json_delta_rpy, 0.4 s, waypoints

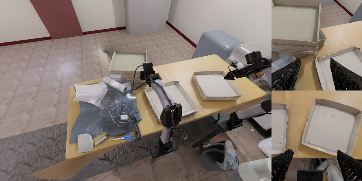R 277 -352 306, 45 0 -89, 1 -100 1, 94. L 505 278 305, 77 -24 -59, -30 -95 0, 65. Camera -122 567 950, 60 -18 -78, -30 -95 0

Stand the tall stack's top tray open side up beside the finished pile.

{"left": {"position": {"x": 93.9, "y": -16.6, "z": 6.2}, "rotation": {"roll": -1.9, "pitch": -5.9, "yaw": -3.1}, "grip": 0.68}}
